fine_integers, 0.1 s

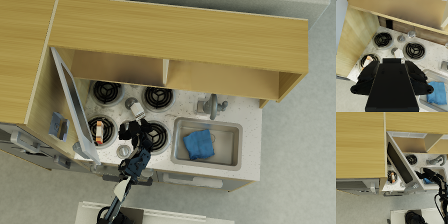R 307 -11 259, 64 32 -69, 42 -91 -4, 49. Camera 53 -149 1249, 30 4 -95, 14 -99 0
30652,-1062,25882,-26612,-5551,-11153,4946

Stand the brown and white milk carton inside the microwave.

31999,-2215,21980,-26023,-5745,-11616,5000
